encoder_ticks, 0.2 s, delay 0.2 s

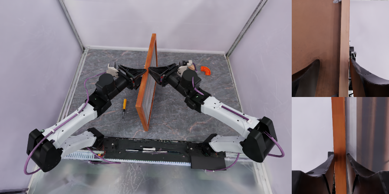R joints 43 73 51 20 0 90, 288 23 344, 72 69 -3, -3 -2 -100, 21. L joints -33 55 38 14 5 -89, 272 65 330, 78 -63 -4, 3 -2 100, 50. Camera -166 33 910, 48 2 -88, 6 -100 1
2542,2877,2628,2273,2047,3072,21,1670,2668,2482,2212,2109,1030,50

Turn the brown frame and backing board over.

2540,2883,2628,2275,2032,3074,0,1666,2675,2492,2219,2118,1025,45
